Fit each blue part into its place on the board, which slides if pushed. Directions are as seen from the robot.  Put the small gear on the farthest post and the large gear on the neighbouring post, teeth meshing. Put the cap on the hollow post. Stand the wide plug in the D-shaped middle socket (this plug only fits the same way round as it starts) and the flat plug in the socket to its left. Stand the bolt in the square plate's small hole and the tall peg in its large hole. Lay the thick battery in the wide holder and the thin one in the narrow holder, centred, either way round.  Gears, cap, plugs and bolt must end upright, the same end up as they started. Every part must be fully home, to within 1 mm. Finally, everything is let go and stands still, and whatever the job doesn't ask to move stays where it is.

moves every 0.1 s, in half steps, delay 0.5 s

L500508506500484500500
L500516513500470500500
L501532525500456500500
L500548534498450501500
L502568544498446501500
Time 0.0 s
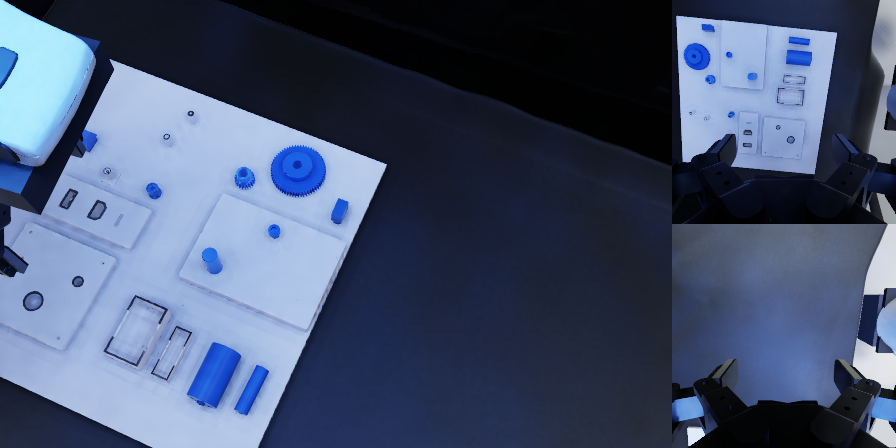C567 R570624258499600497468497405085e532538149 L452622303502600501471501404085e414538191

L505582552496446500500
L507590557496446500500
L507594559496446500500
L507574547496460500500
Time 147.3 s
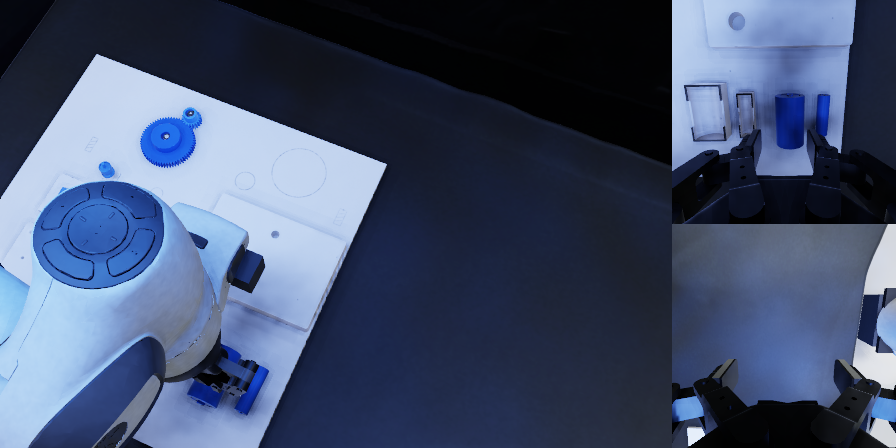C567 R570624258499600497468497405085e532538149 L471681288499600499591500460042e431530227

L516492515
L513494512
L509496507
L505498502
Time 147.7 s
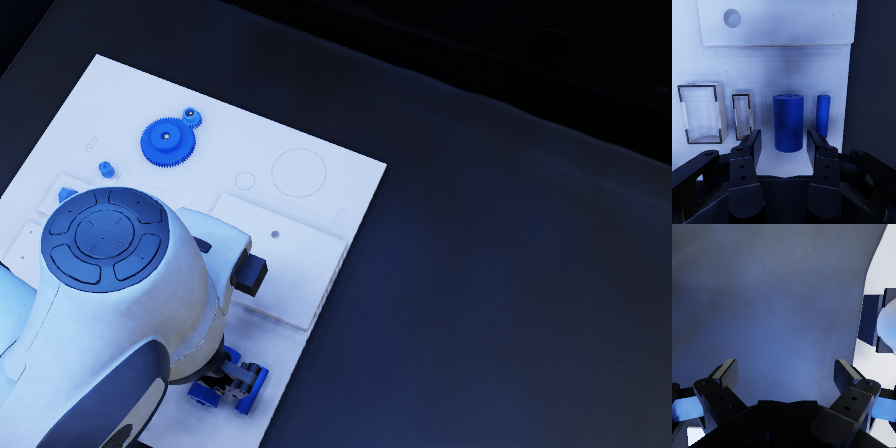C567 R570624258499600497468497405085e532538149 L471682288499600499591500460042e432530229

hold
hold
hold
hold
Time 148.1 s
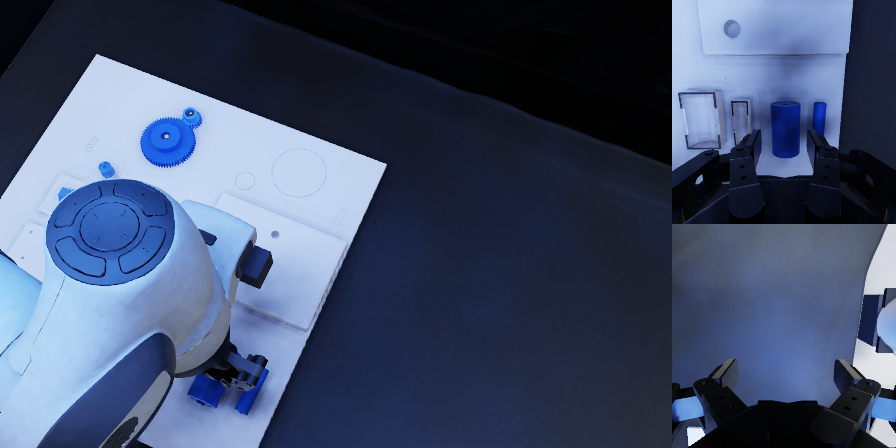C567 R570624258499600497468497405085e532538149 L473681290500600500592500460042e432530229

L497508499
L497514497
L497522497
L497526497
L497528497
L496524500
L496522500
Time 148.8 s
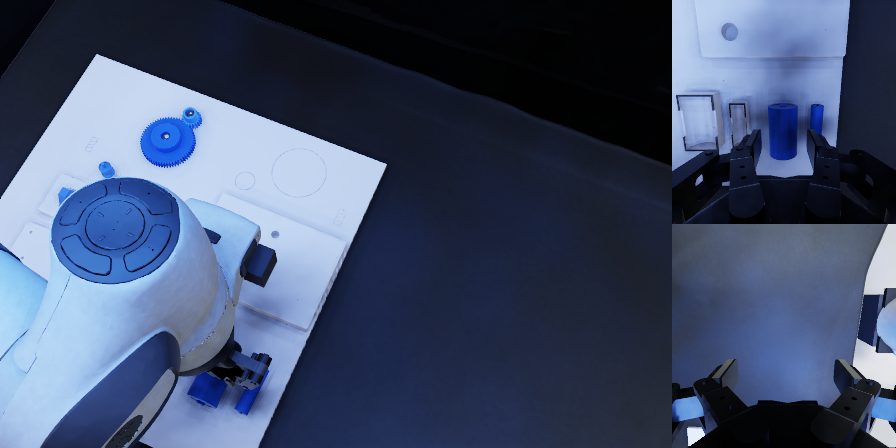C567 R570624258499600497468497405085e532538149 L473681289500600500592500461042e433530231

L496520501
L497516503
L495514504
L495512504
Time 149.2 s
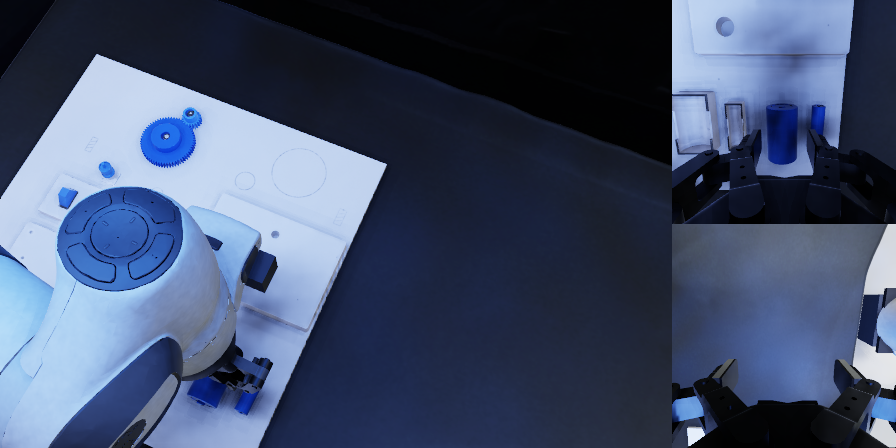C567 R570624258499600497468497405085e532538149 L473685289500600499592499461042e434531234

L496508506
L496506506
L497502508
L497500508
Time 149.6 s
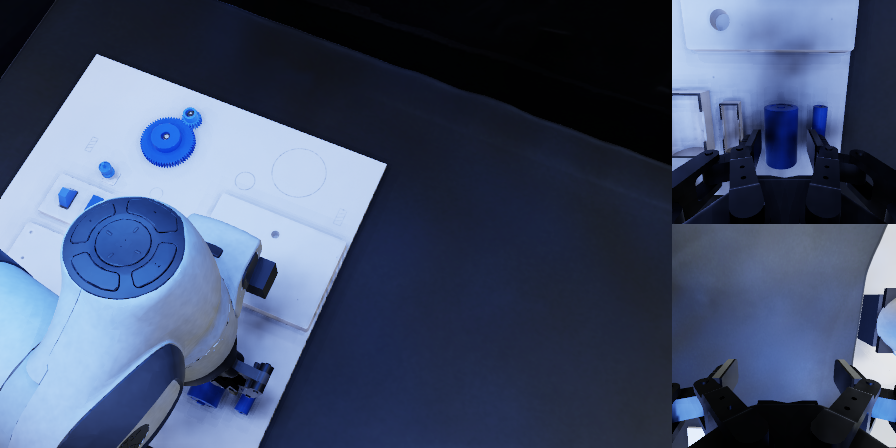C567 R570624258499600497468497405085e532538149 L473687288501600499592499461042e436532237

L497500508
L496500506
L494500507
L495500504
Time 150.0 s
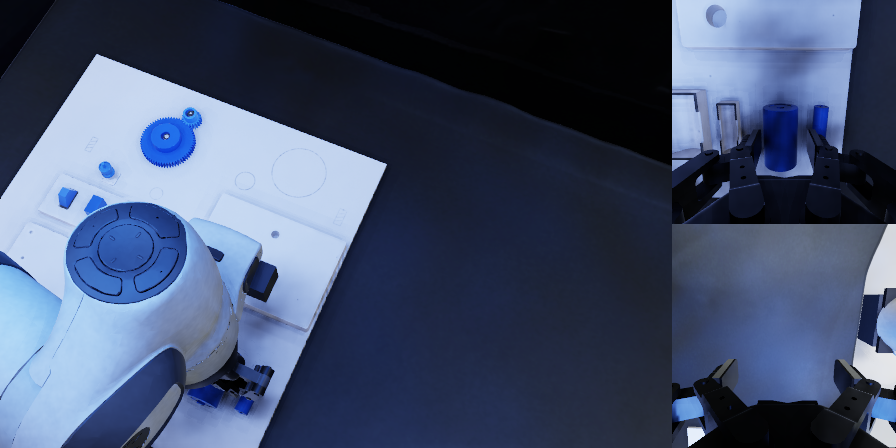C567 R570624258499600497468497405085e532538149 L473688288501600499592499461042e437532238

L497500503
hold
hold
hold
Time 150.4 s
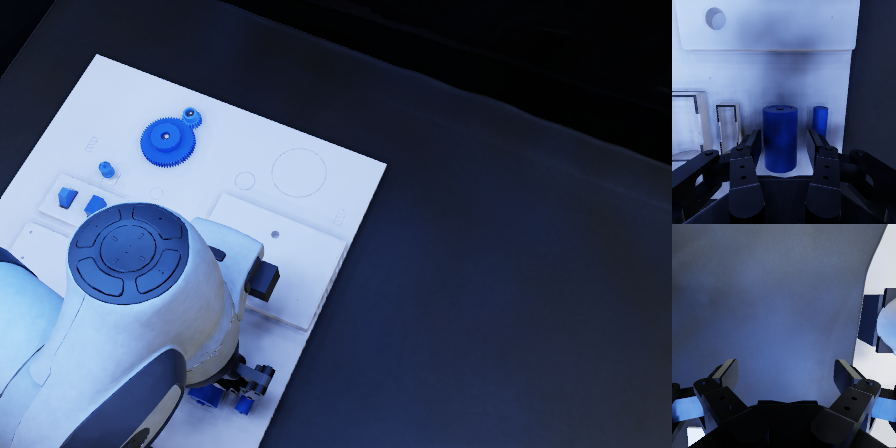C567 R570624258499600497468497405085e532538149 L473688289500600500592500461042e437532238

L502500499500498500460
L502500499500498500460
L500500500500498500461
L500500500500500500469
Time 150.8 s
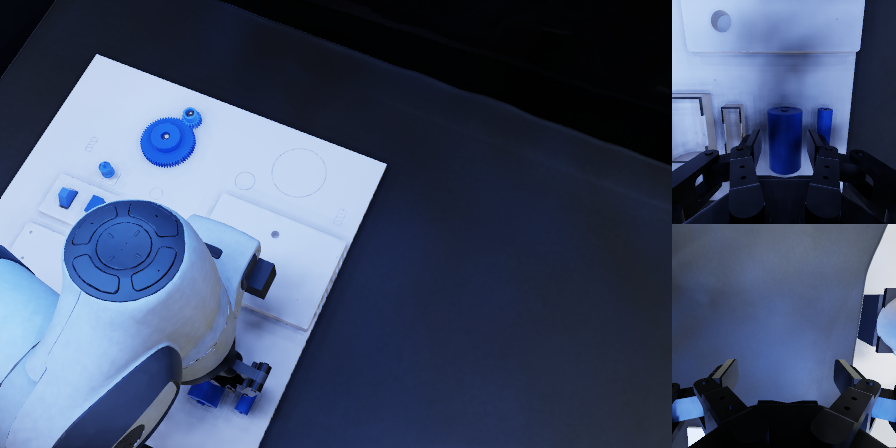C567 R570624258499600497468497405085e532538149 L473688289500600500592500461042e437532239

L499500498500500500469
L499500498500500500469
hold
hold
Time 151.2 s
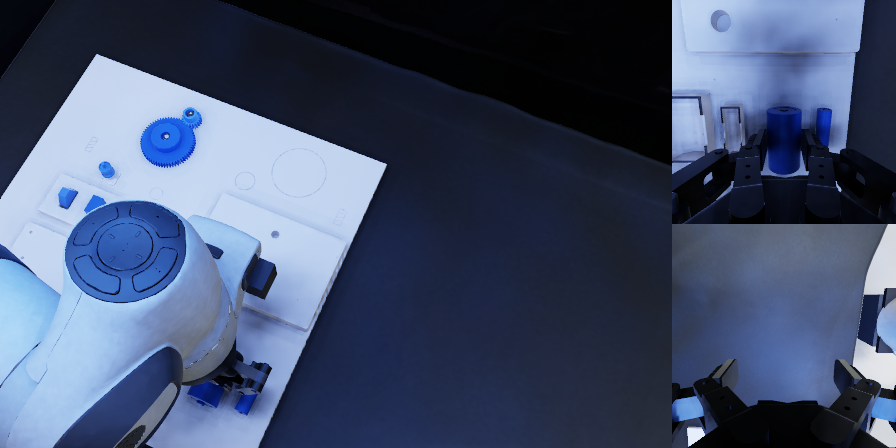C567 R570624258499600497468497405085e532538149 L473688289500600500592500461031e437532238

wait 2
L499502498
L499504498
L500504500
L500504500
L499504498
L499504498
L499504498
L499504498
L499504498
L499504498
L499492498
L499478498
L496462501
L493444503
L469432514
L448426526
L426440536
L418456537
L426472526
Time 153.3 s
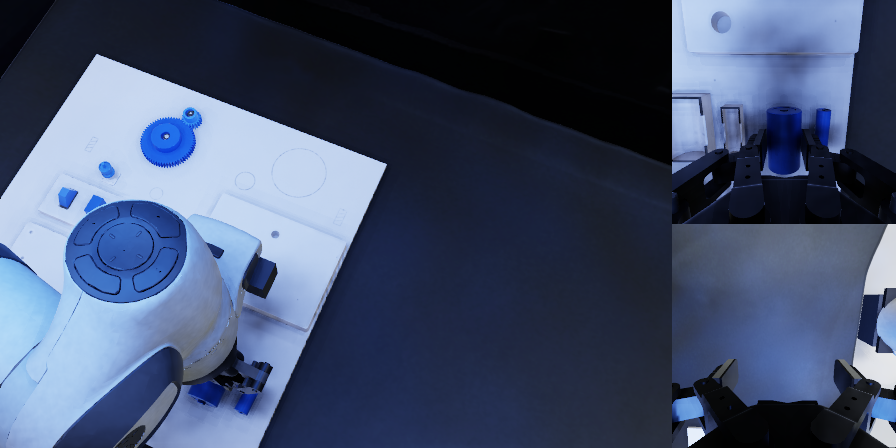C567 R570624258499600497468497405085e532538149 L473687289500600500592500461031e435531236

L438484517
L449490511
L456492508496506500490
L463492505496506500490
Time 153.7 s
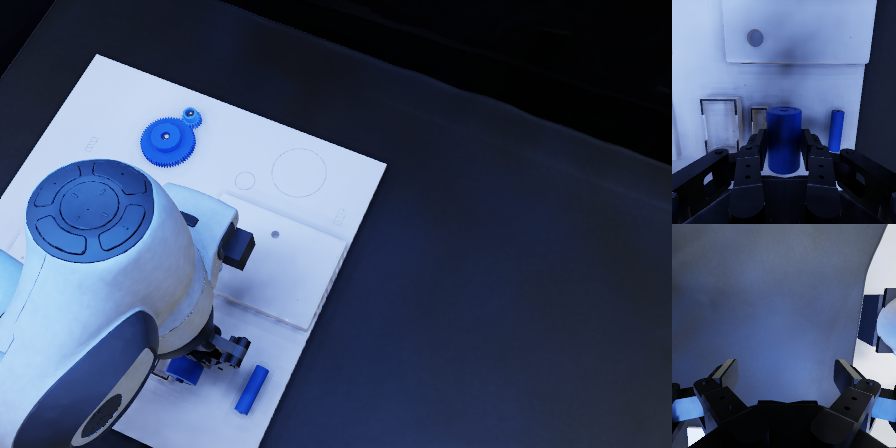C567 R570624258499600497468497405085e532538149 L464679296500600501593501463031e430530230

L469496503
L475500503
L477502502
L480504503
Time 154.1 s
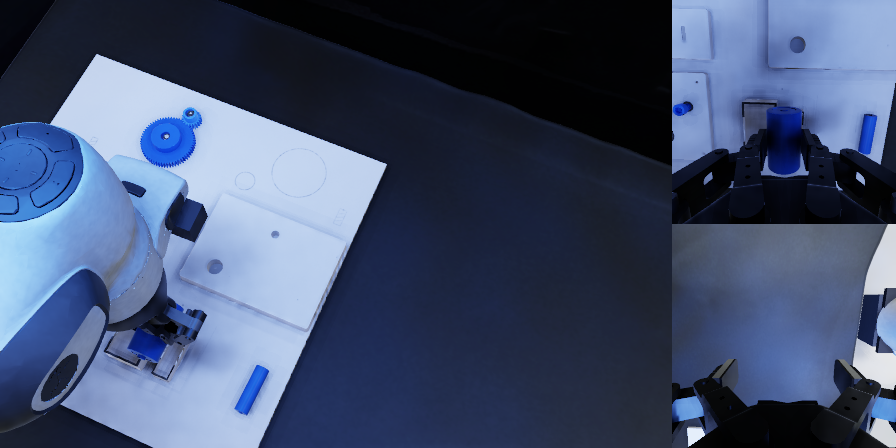C567 R570624258499600497468497405085e532538149 L458679299500600501593500463031e429530229

L482508504
L487510505
L489506506
L494502507
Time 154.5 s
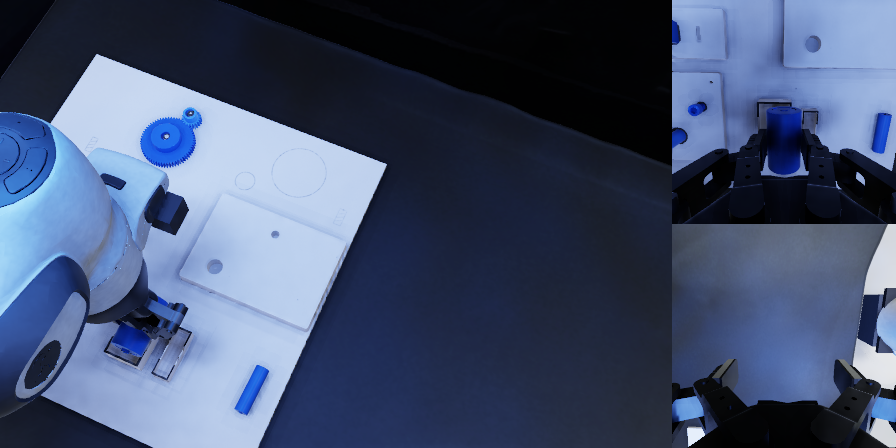C567 R570624258499600497468497405085e532538149 L454680300500600500593500462031e428530230

L494498507
L495496508
L495496508
L495496508
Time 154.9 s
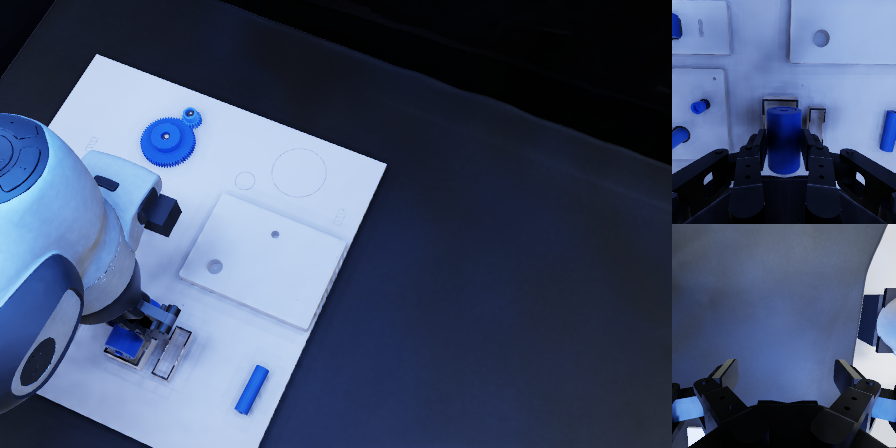C567 R570624258499600497468497405085e532538149 L453681300500600499593500462031e428530232

L496496506
L499496503
hold
L503498497
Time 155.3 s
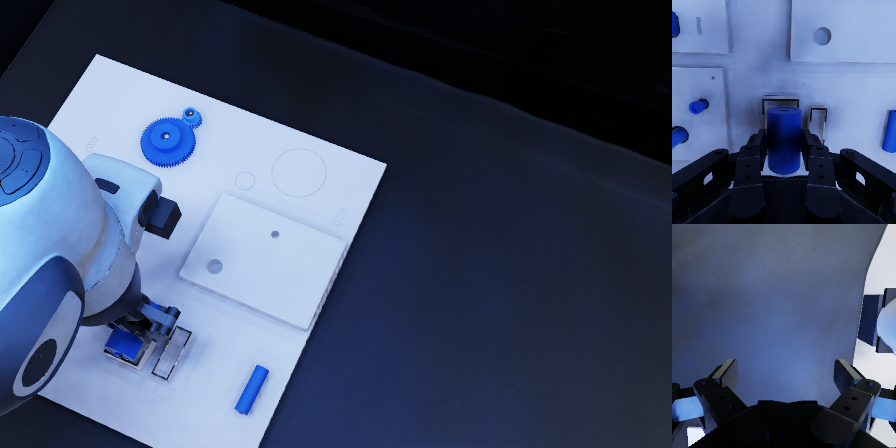C567 R570624258499600497468497405085e532538149 L453681300500600499593500462031e429530233

L505498496
L505498496
L503498497
hold
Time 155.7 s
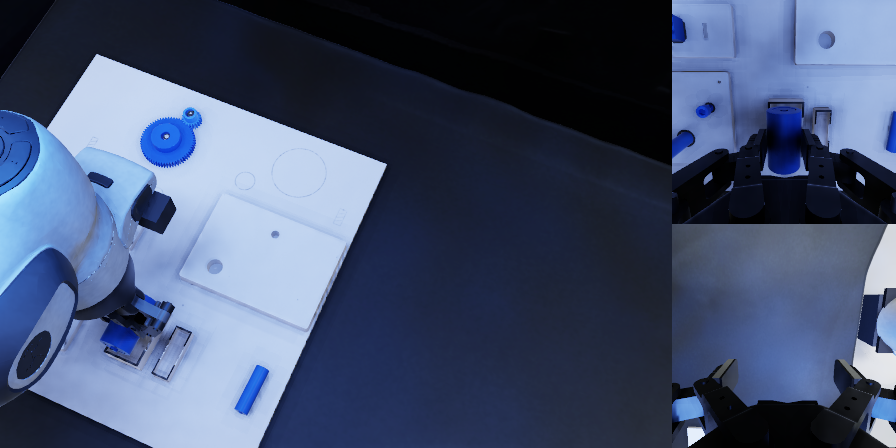C567 R570624258499600497468497405085e532538149 L452681301500600500592500461031e428530233

hold
hold
hold
hold
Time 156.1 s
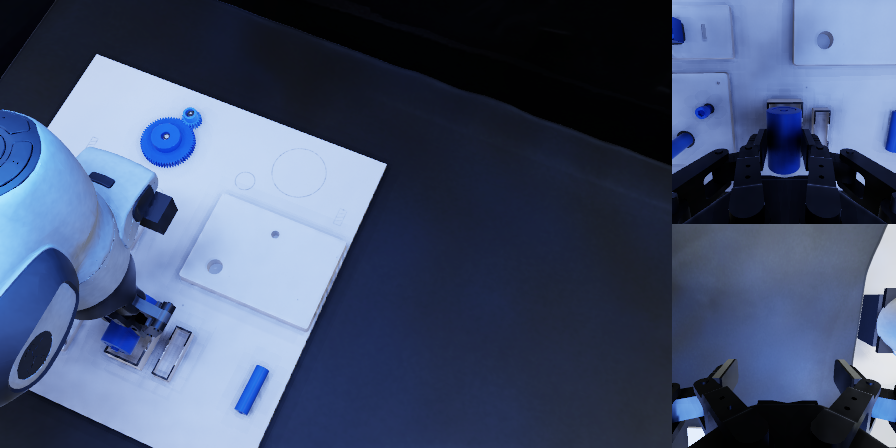C567 R570624258499600497468497405085e532538149 L452681301500600500592500460031e428530233

L502504499
L502508499
L502512499
L502516499
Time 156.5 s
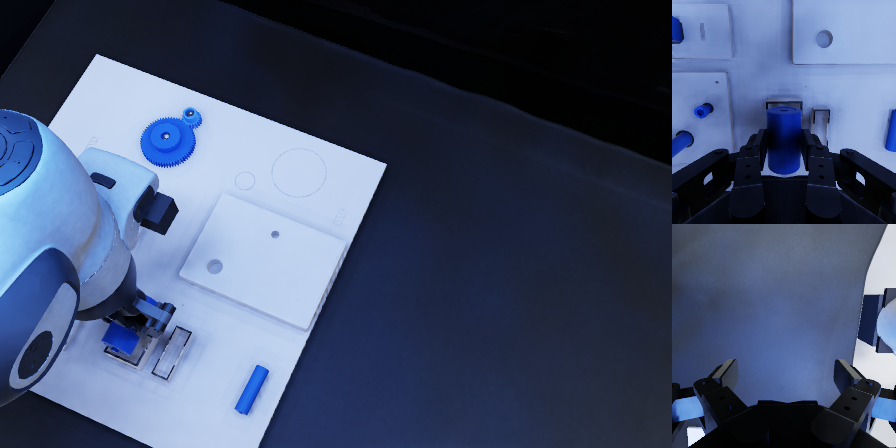C567 R570624258499600497468497405085e532538149 L452681301500600499592499460031e428530233

L502520499
L501522502
L501522504
L502522506
L504520505
L504518505
L504516505
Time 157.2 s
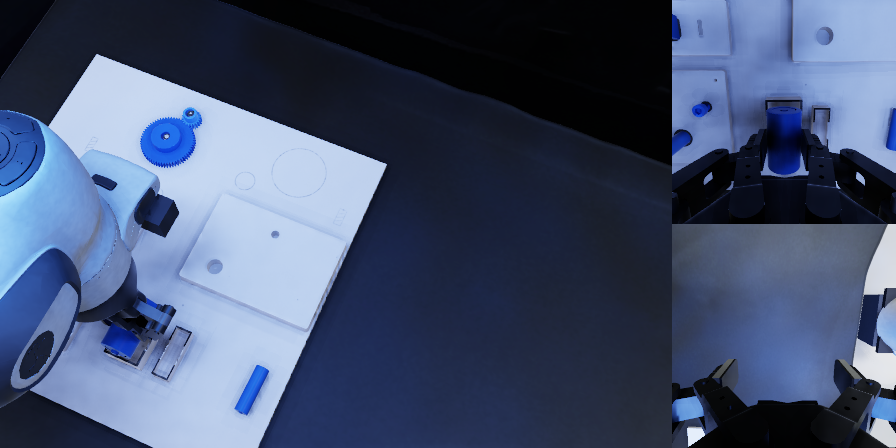C567 R570624258499600497468497405085e532538149 L452682300500600498592499460031e429530234

L503514503
L501512504
L501512504
L501510504
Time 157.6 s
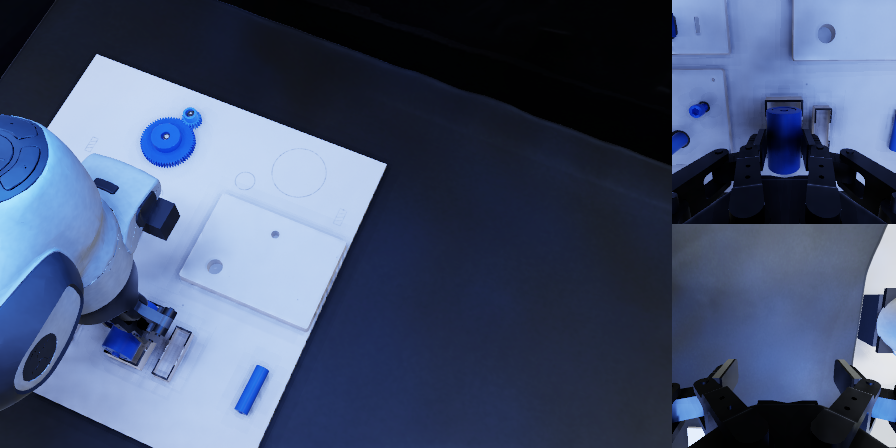C567 R570624258499600497468497405085e532538149 L452683300500600498592499460031e429531235

L501508502
hold
hold
hold
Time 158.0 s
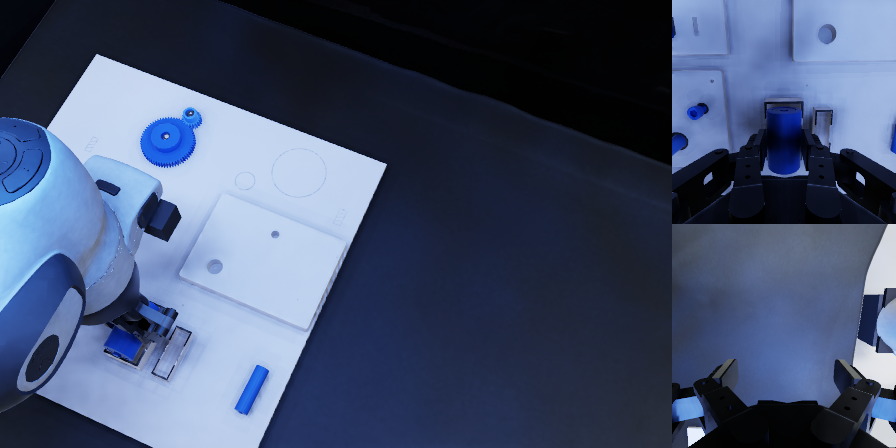C567 R570624258499600497468497405085e532538149 L452685300500600499592500460031e430531237

L503496501
L503496501
hold
hold
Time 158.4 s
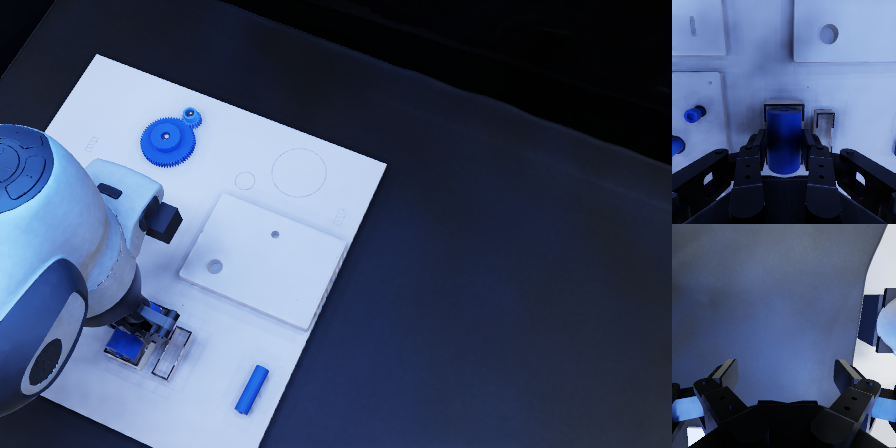C567 R570624258499600497468497405085e532538149 L452686300500600499592500460031e430531238

hold
hold
hold
hold
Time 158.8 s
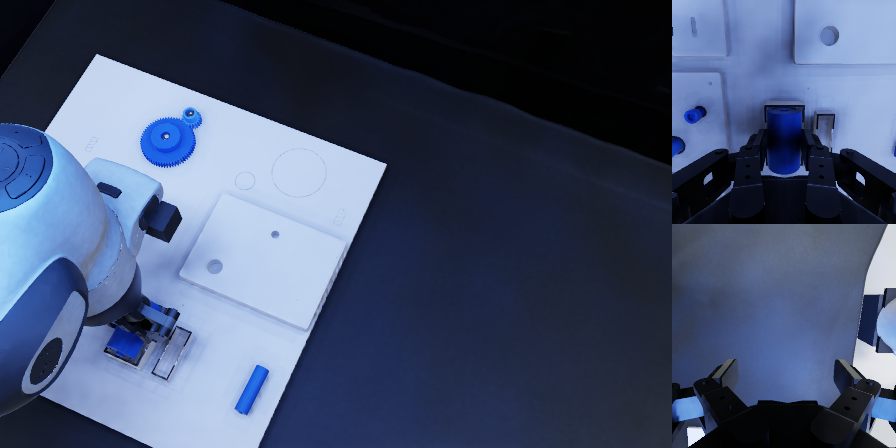C567 R570624258499600497468497405085e532538149 L452686301500600499592499461031e430531239

hold
L500500500
L500502500
L500504500
L500506500
L500508500
L500510500
L499512498
L499514498
L499516498
L499518498
L499518498
L500520500
L500518500
L500516500
L500512500
L500510500
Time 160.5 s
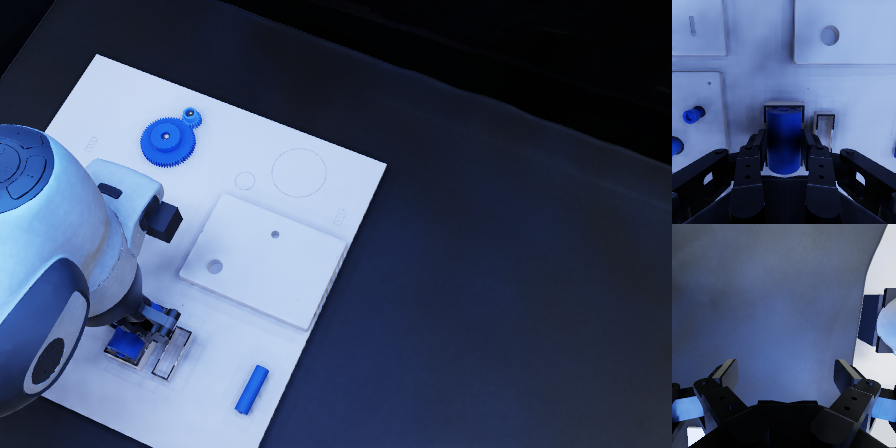C567 R570624258499600497468497405085e532538149 L452686301500600499592499461031e431531239

L500510500
L500506500
L500504500
L500504500
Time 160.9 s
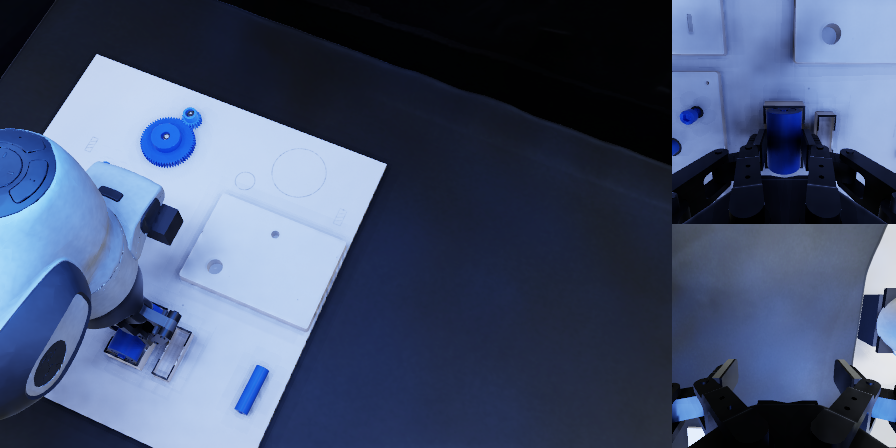C567 R570624258499600497468497405085e532538149 L452687300500600499592499461031e431532241

L500504500
L500504500500502500514
L500502500500502500511
L500500500500502500511
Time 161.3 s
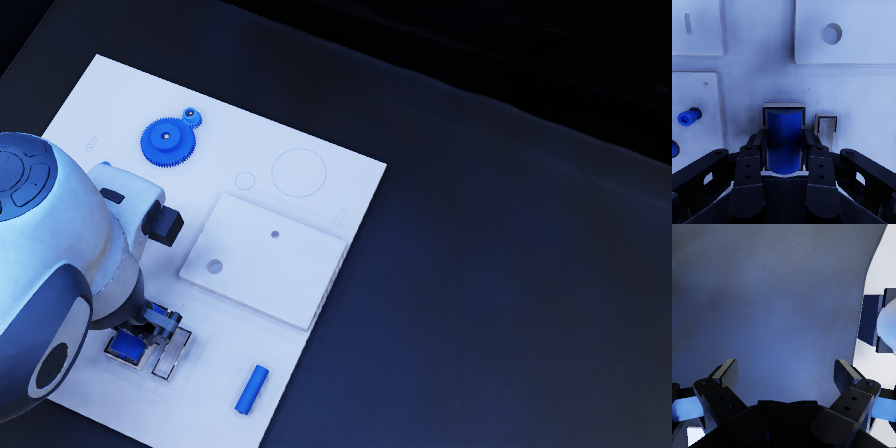C567 R570624258499600497468497405085e532538149 L452688301500600499592499461031e432532242

L500498500500502500505
L500478500
L501460502
L501448502
L500438500
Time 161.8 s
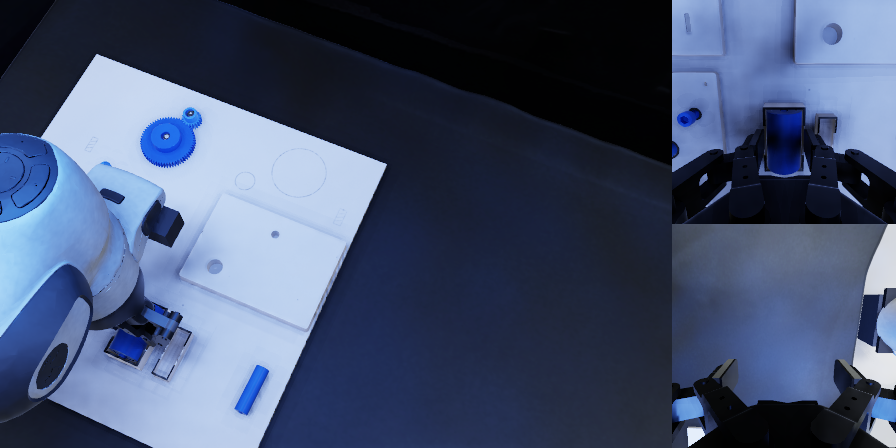C567 R570624258499600497468497405085e532538149 L452688300500600499592499461042e432532242

L497438499
L496444495
L508452486
L520458480
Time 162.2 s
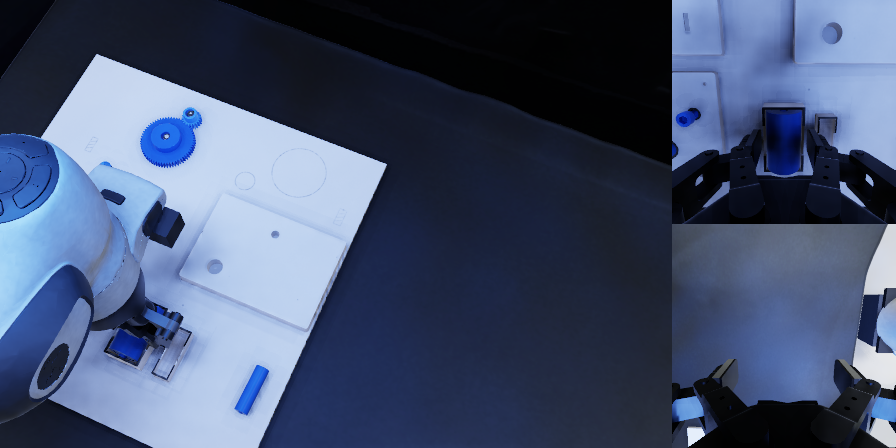C567 R570624258499600497468497405085e532538149 L452687301500600499592499461042e431532240

L545468466
L564474454
L578478447498498501486
L581482442499496503486
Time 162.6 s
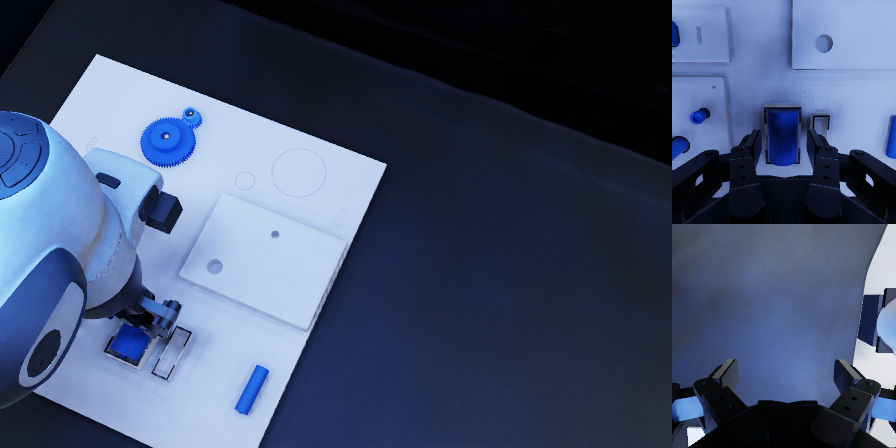C567 R570624258499600497468497405085e532538149 L453682302501600500592499461042e429531234

L570484448501496502489
L565484452
L557486459
L548486469
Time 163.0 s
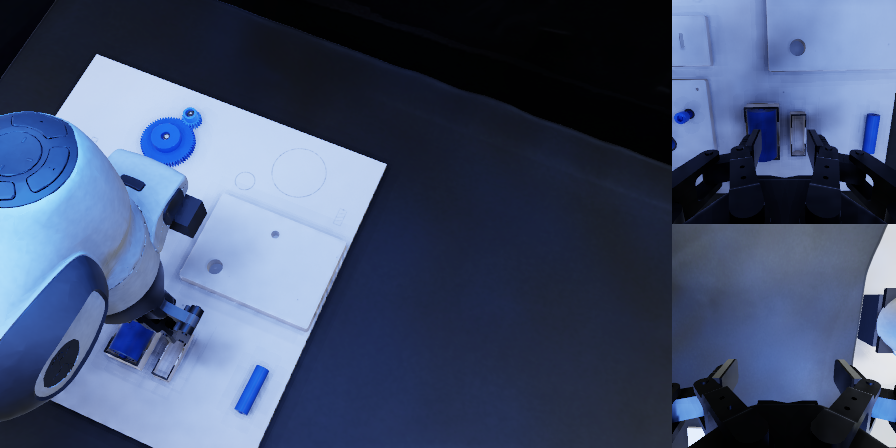C567 R570624258499600497468497405085e532538149 L462679298501600500591499459039e430530231

L538494477
L530502484
L524508489
L519510493
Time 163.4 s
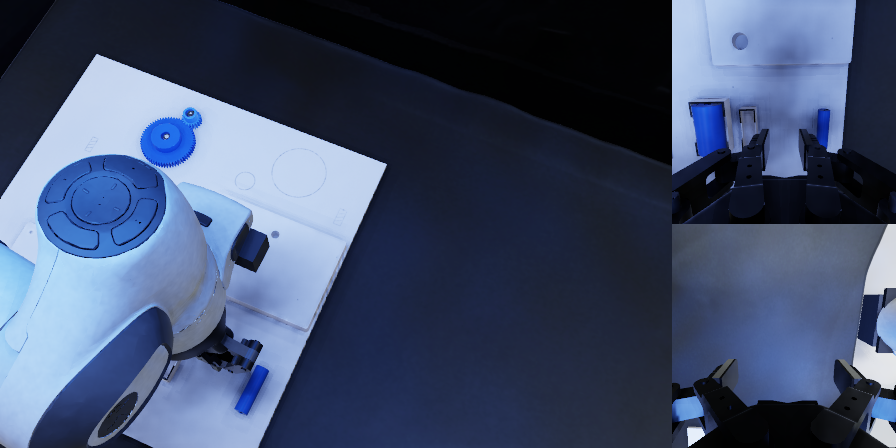C567 R570624258499600497468497405085e532538149 L474680291501600500591499459028e432530229

L514512497
L511512500
L507514502
L507512502
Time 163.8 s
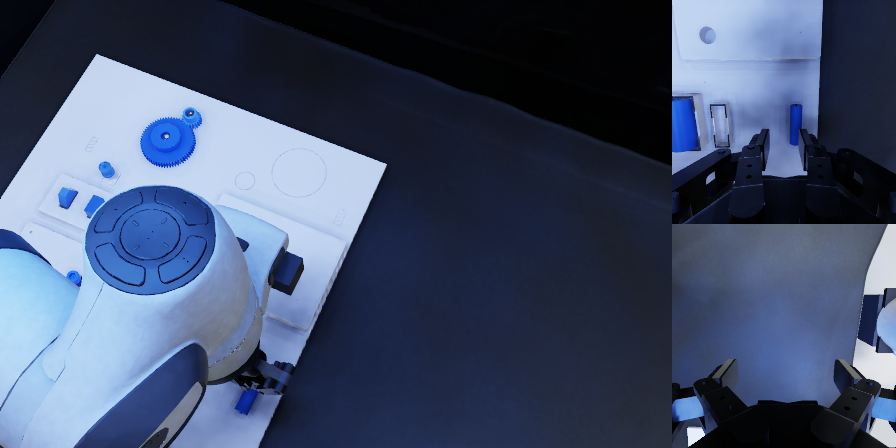C567 R570624258499600497468497405085e532538149 L480680287500600500591500460028e433530229

L503512503
L501510504
L500506506
L498500507
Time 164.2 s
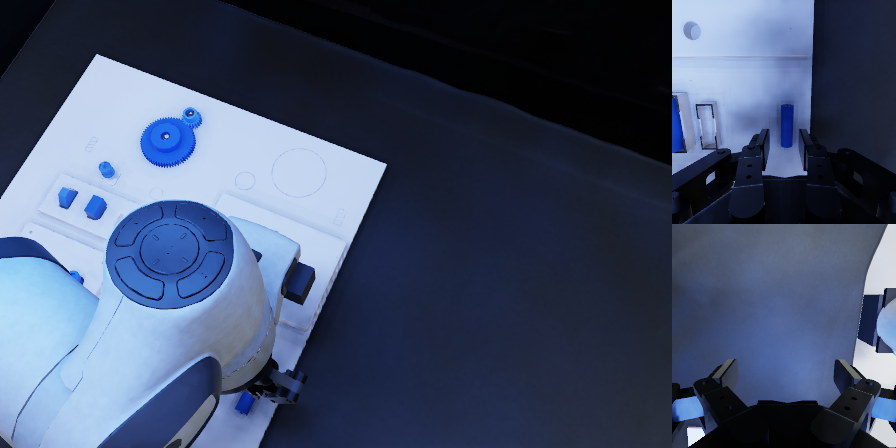C567 R570624258499600497468497405085e532538149 L481682286501600499592499460028e436531232

L499496509
L499494509
L497494508
L497494508
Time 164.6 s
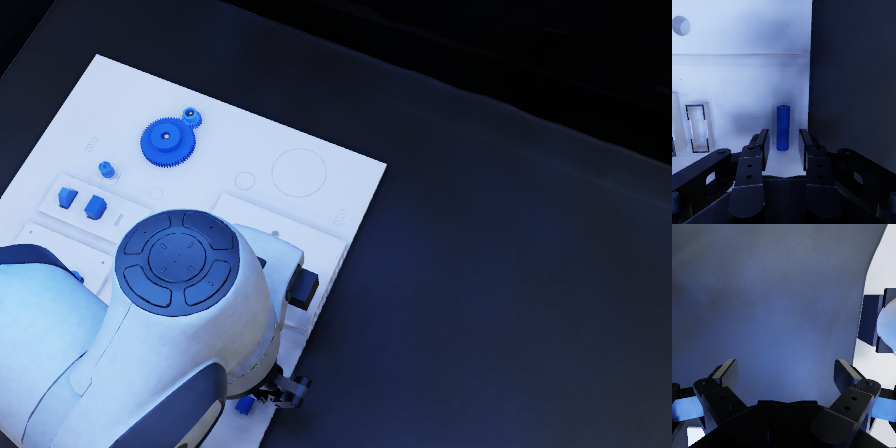C567 R570624258499600497468497405085e532538149 L482685285501600499592499461028e437531234

L497494508
L494494507
L493496505
L494496502
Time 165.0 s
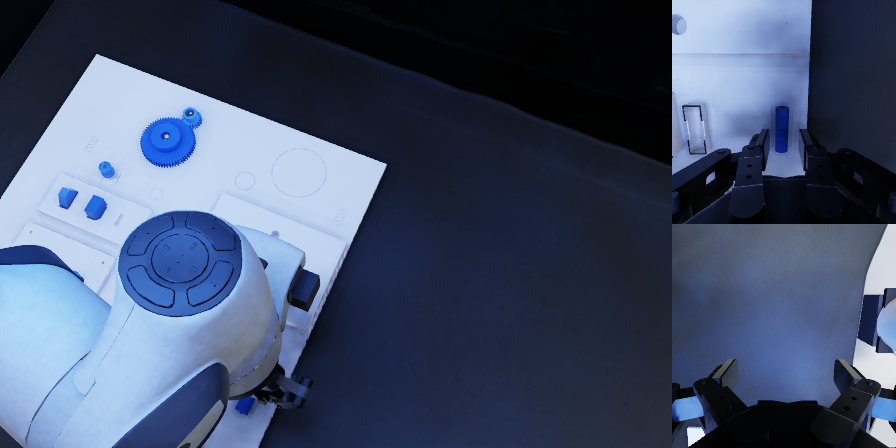C567 R570624258499600497468497405085e532538149 L483685285501600499592499461028e438532235

L496496501
L497496499
L499496498
L499496498
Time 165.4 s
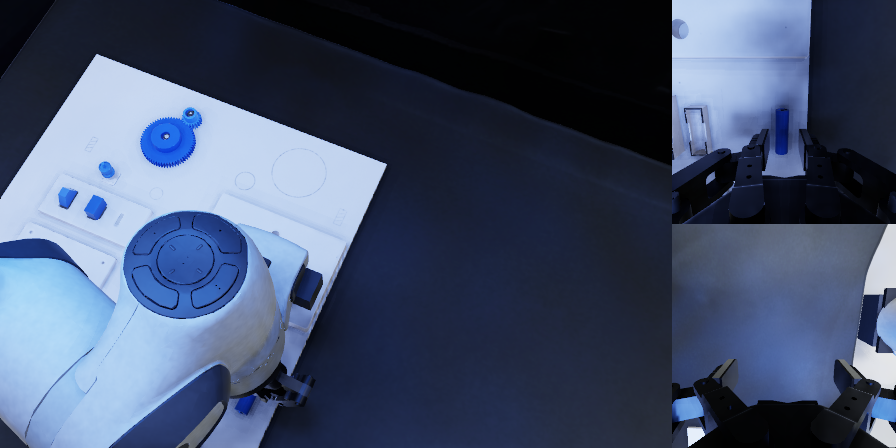C567 R570624258499600497468497405085e532538149 L482685286500600500592500461028e438532235

L499496498
L497498497
L497500497
L497500497
L497500497
hold
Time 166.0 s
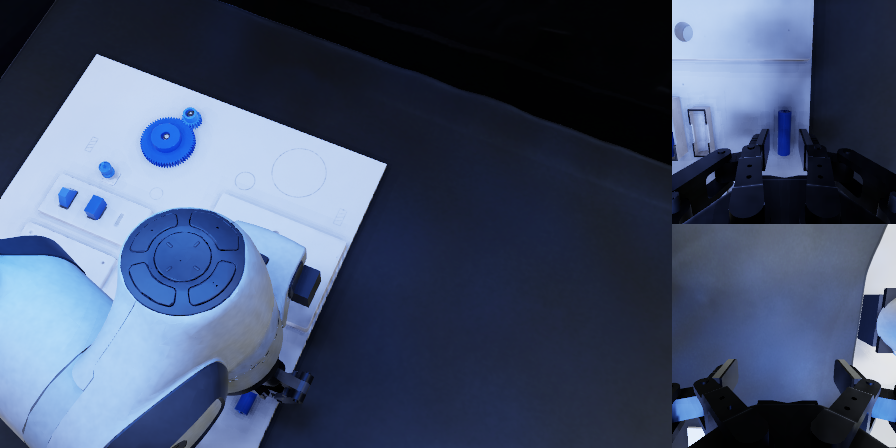C567 R570624258499600497468497405085e532538149 L482685287501600500592500461028e437531235

hold
hold
L499506498
L499512498500502500500
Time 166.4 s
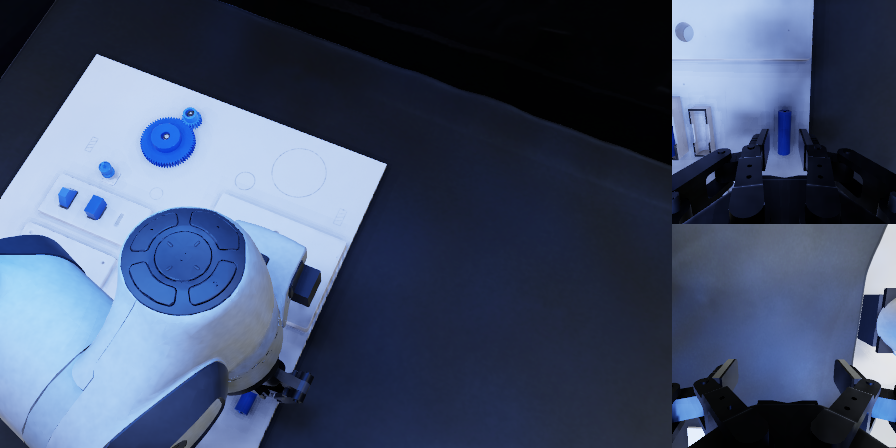C567 R570624258499600497468497405085e532538149 L482684287500600500592500461028e437531235

L501518497500504500500
L501524497
L504528499499504498500
L507526502
L507528502
L508528503
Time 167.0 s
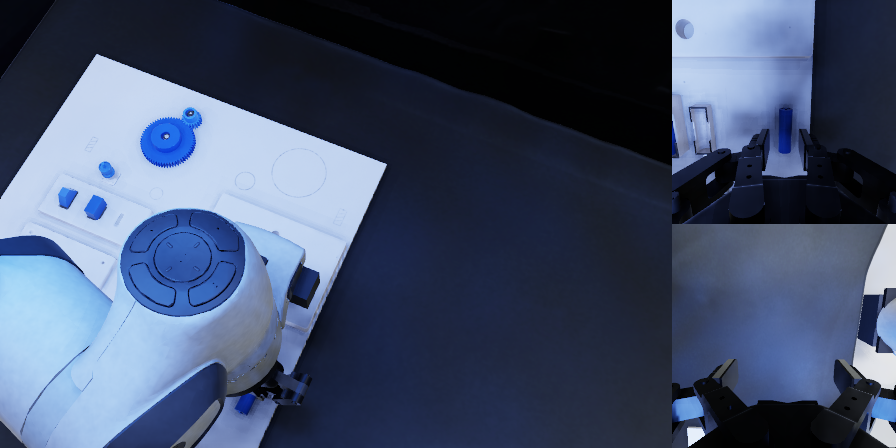C567 R570624258499600497468497405085e532538149 L482685286500600500592500460028e437531235

L508528505
L508526505
L508522505
L509518507
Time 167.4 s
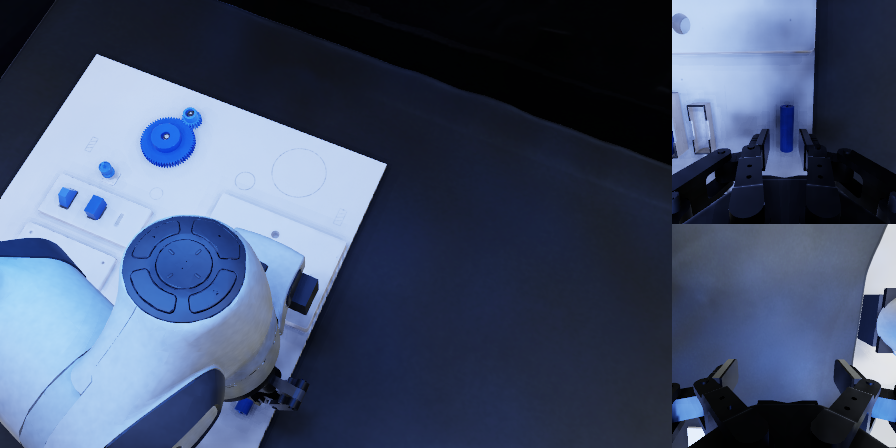C567 R570624258499600497468497405085e532538149 L481686285499600499591501459028e438532237

L509514507
L510514509
L507512508
L505510507
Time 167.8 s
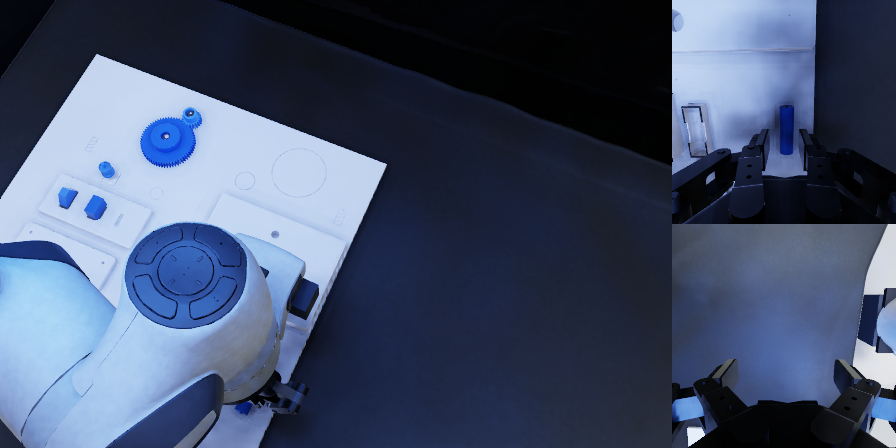C567 R570624258499600497468497405085e532538149 L481688285499600499591501459028e439532239

L502506506
L502502506
hold
hold
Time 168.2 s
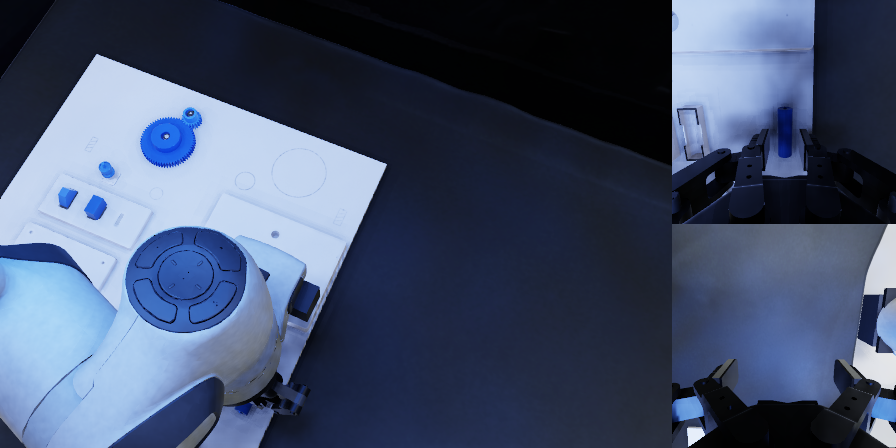C567 R570624258499600497468497405085e532538149 L482689285500600500591500458028e440533240

hold
hold
L499498496
L499498496
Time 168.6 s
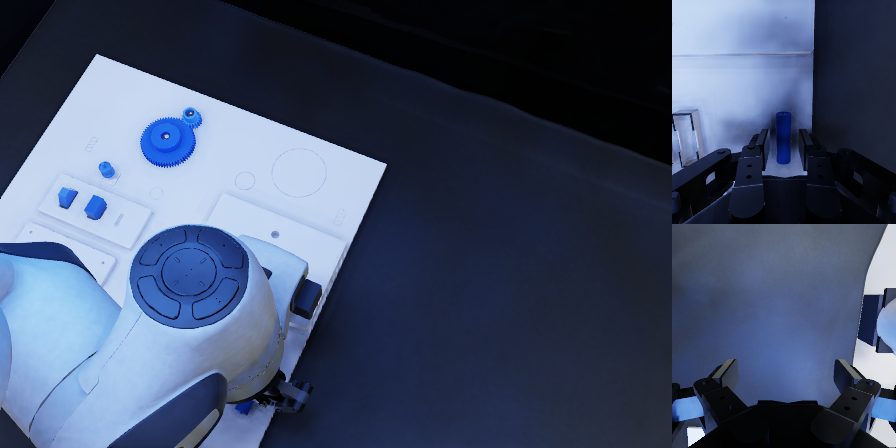C567 R570624258499600497468497405085e532538149 L482690286501600499591499459028e441533242

L499498496
L499498496
L499498496
L499498496
L499498496
L499498496
L499498498
L497498499
hold
L497498499
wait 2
L498498501500500500472
L500498500500500500472
L500498500500500500475
L500500500500500500485
L500500500500500500486
L500500500500500500486
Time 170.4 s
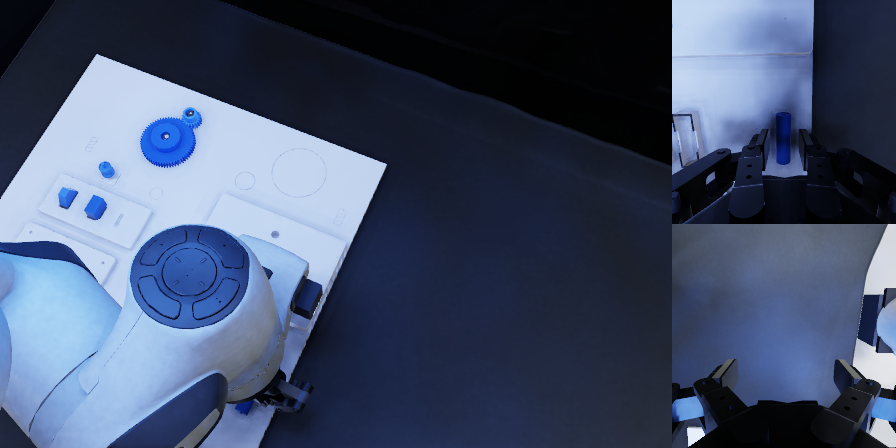C567 R570624258499600497468497405085e532538149 L482690286500600500591499459025e441533242

L500500500500500500486
hold
hold
hold
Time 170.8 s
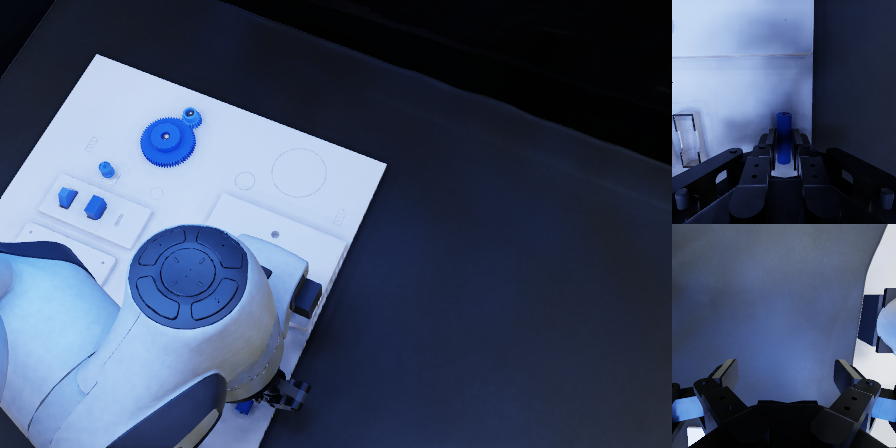C567 R570624258499600497468497405085e532538149 L482690286500600500591500459014e440533242

hold
L500502500
L500504500
L500504500
L500504500
L500504500
L502504499
L502504499
L503504501
L503504501
L503504501
L503504501
L503504501
L503504501
L503504501
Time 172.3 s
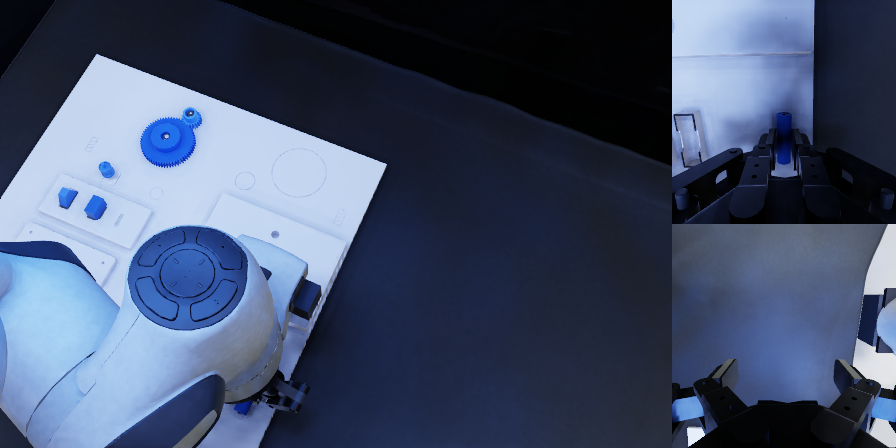C567 R570624258499600497468497405085e532538149 L482690286500600500591500458014e440533242

L502504499
L502490499
L502478499
L500464500
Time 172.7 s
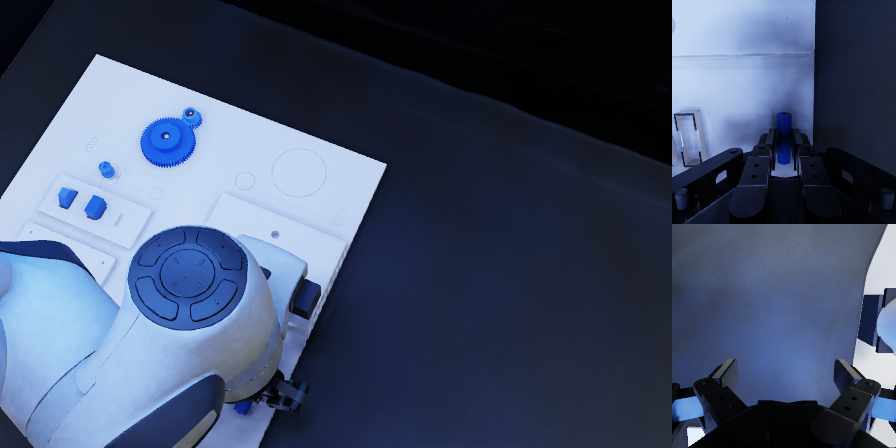C567 R570624258499600497468497405085e532538149 L482690286500600500591500459014e440533241

L498450501
L485434506
L471422509498500501490
L446432516
L424444525
L425462517
L423478516
